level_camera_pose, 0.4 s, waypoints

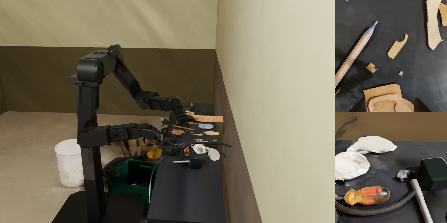R 33 713 1472, 92 38 -10, -10 -3 -99, 99. L 101 745 1802, 34 94 5, 15 0 -99, 42. Camera 803, 0 34 94, 100 0 0
R508678618592538490490497401099 L525686700534594505515500401042

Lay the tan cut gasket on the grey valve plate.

L516692694534594506517501401038
